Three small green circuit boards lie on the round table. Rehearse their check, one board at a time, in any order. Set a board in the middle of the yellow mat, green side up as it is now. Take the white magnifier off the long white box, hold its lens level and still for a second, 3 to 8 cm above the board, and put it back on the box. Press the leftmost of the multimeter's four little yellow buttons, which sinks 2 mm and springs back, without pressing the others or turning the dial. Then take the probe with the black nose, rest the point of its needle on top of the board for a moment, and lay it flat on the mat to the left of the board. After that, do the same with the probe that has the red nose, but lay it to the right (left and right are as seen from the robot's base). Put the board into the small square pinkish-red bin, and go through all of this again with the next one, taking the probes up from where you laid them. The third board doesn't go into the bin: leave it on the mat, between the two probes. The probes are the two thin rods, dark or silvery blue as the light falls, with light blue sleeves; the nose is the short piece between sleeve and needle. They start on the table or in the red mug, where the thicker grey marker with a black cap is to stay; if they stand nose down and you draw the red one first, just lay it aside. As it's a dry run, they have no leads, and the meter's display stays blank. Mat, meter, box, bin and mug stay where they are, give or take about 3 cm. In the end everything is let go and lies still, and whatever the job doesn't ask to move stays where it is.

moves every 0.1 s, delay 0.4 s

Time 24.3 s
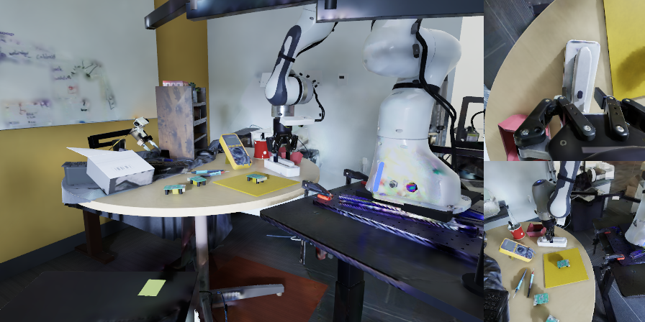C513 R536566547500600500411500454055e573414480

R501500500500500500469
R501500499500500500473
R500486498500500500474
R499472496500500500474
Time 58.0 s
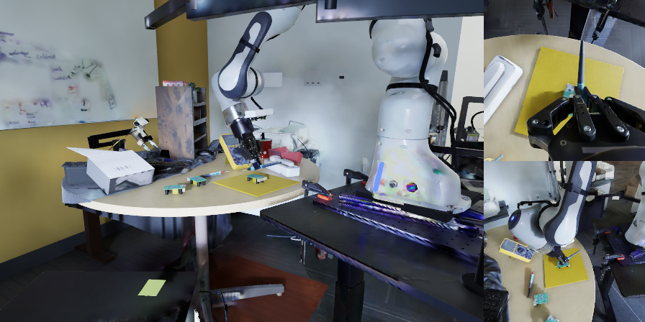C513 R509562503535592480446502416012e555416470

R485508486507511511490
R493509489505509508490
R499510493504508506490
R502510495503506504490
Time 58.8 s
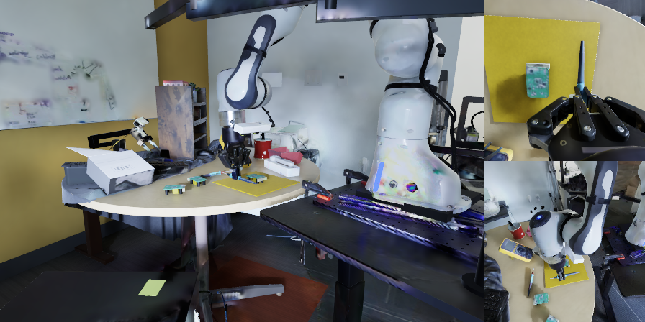C513 R491570497505600495430500429012e553415466

R505503497
R505503498
R505503498
R505502498
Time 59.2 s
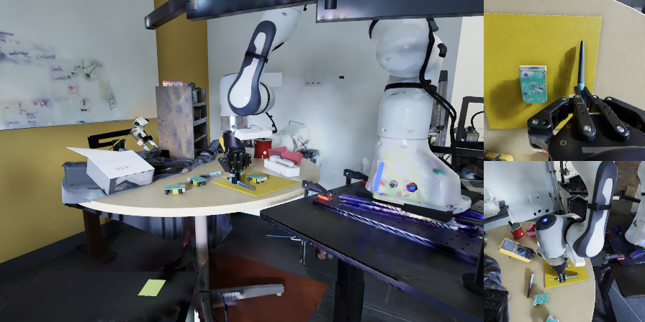C513 R491573497502600496428499431012e551417467

R505501497
R505501497
R505500497
R505500497
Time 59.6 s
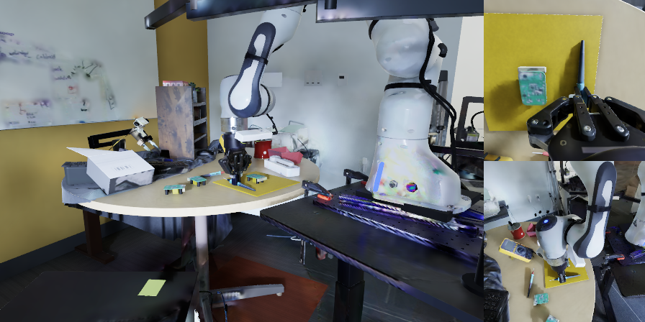C513 R491574497502600496427499431011e551417467

R505500497
R505500497
R505500497
R502500498500500499525
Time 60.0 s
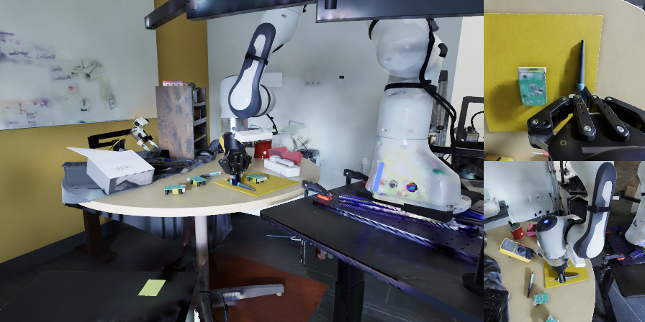C513 R491574497502600497427499432011e551417467

R500499500500499499525
R500499500500499499525
R497497500500500500515
R494483497499499501506
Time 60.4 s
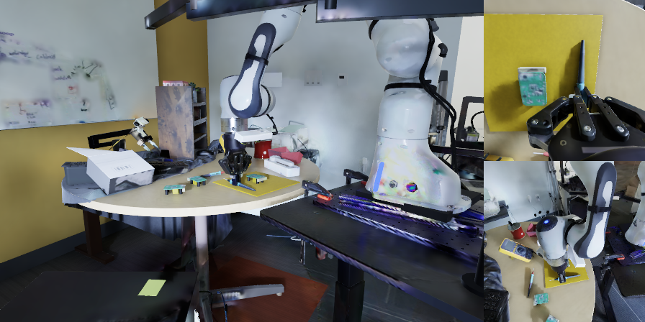C513 R491575497502600497427500432012e550417467

R493468497
R491459499499494499500
R491451504499490498500
R487455511499483496500
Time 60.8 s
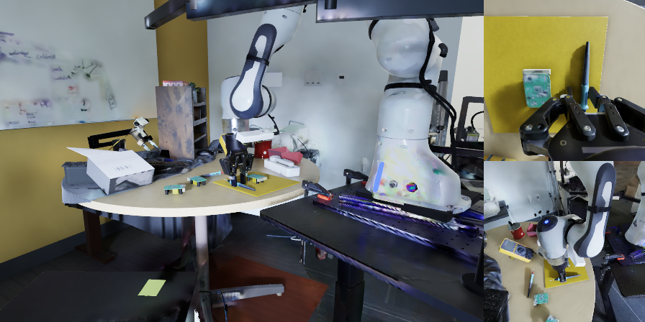C513 R493575498504600497427501432037e551417467

R483462518499477495500
R479472523498474495500
R476480526498473494500
R474486527497472494500
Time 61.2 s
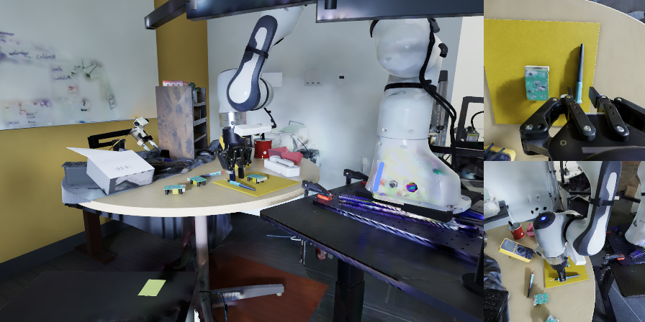C513 R492568497506600497430502428036e553414464

R471491528497472494500
R470495528497471493500
R469497528496471493500
R468498528496472493500
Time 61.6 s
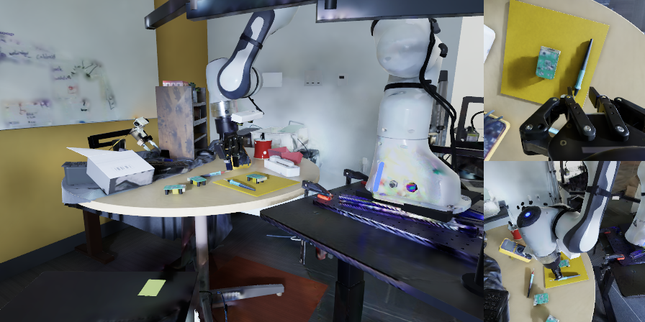C513 R488561501514599499449507414036e554413463

R468498528496472493500
R468498528496472493500
R468499528496472493500
R467500527496471493500
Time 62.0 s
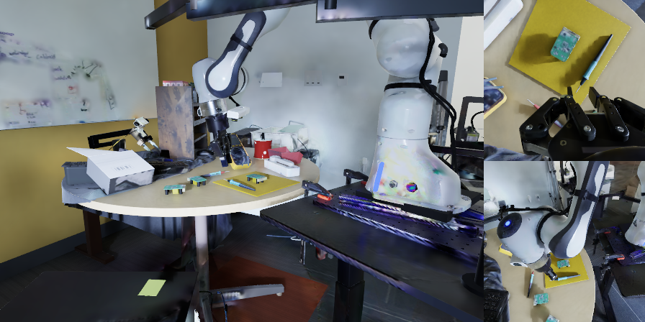C513 R483559508522598503474509404036e550418466

R467500527496471493500
R468502527496472493500
R469503527496472493500
R471505526496473494500
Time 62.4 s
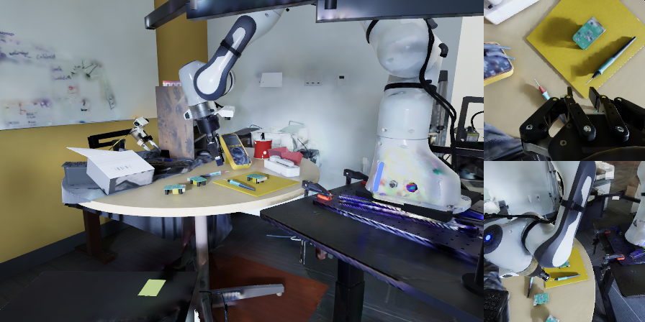C513 R477560515528596508501508400036e544424470

R474506524496475494500
R478505520496480495500
R483505515497485496500
R487505511497489498500
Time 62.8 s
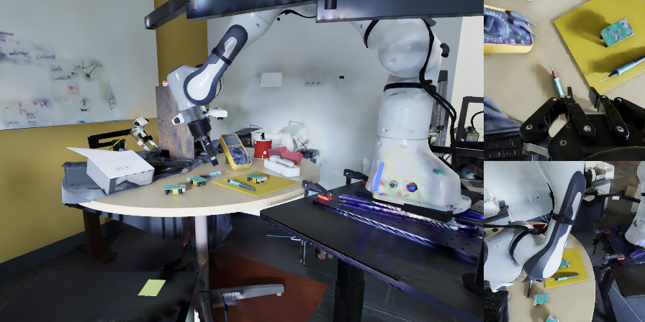C513 R471562522533593515528506404036e539432472

R491504509497491499500
R493503508497492499500
R493502508497493499500
R493502509497493500500
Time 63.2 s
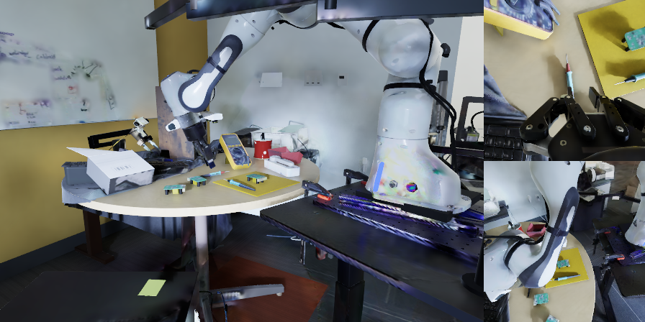C513 R467566527535592521545503411036e536438473

R492502508498494500500
R492499508498495501500
R492497507498496501500
R491495507498497502500
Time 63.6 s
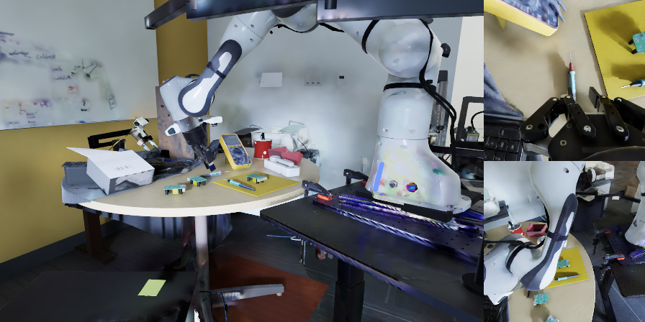C513 R467568528536591522550501413036e534440474

R491495506498497502500
R491495506498497502500
R491495506498497502500
R492496505498498502500
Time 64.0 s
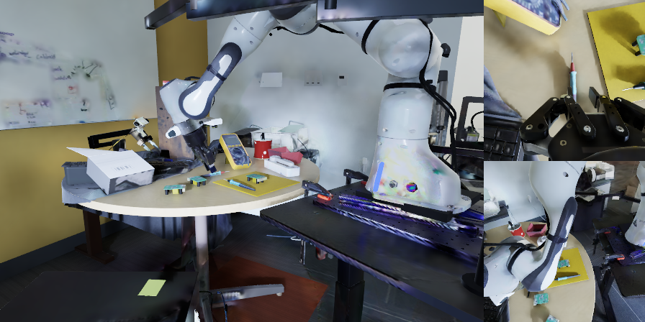C513 R467570528536590523552501414036e534441474

R495498503
R497500501
R499502498
R499502496
R499501496
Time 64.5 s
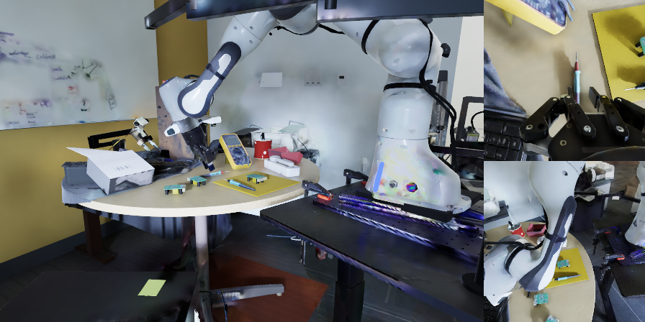C513 R466568530535591523554501416036e534442475

R499500496
R499499498
hold
hold
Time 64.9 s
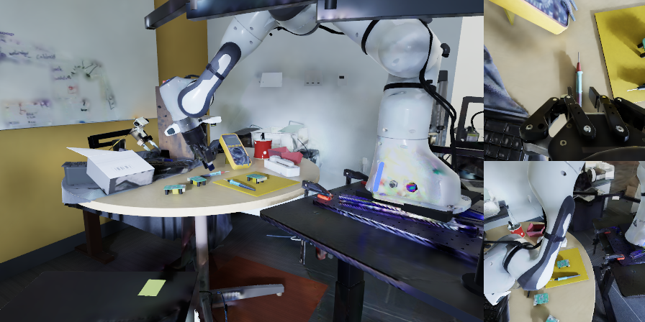C513 R465569531534591523554500416036e534442475

hold
hold
hold
hold
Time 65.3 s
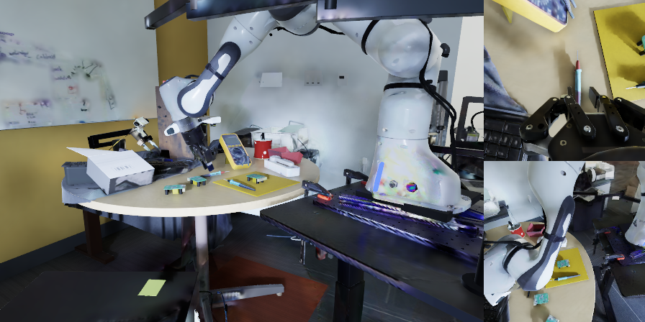C513 R465569530534592522554500416036e534442475

R507506502
R513513506
R514517507
R514518507
R511515506
R509510504
R506505503
R505502503502498499500
R505501503502498499500
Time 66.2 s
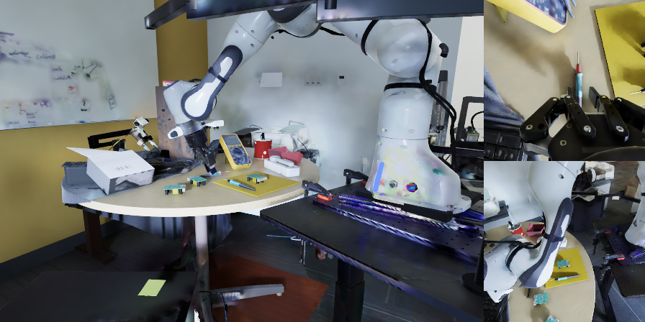C513 R468573531534592520553499415036e535443477

R505501503502498499500
R505501503502499499500
R504500503502499499500
R503499503
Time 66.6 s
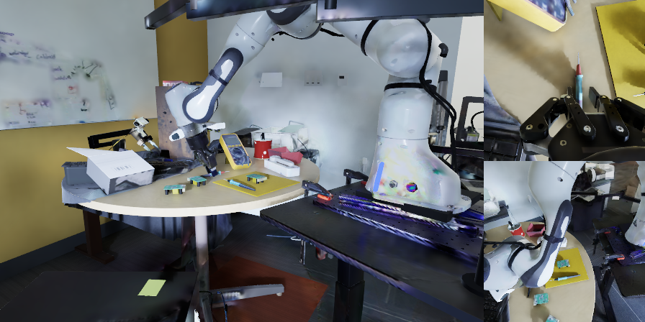C513 R468574532534592519553499415036e535444477

R502499502
R501498500502499499464
R500498499501500500464
R500498499501500500467
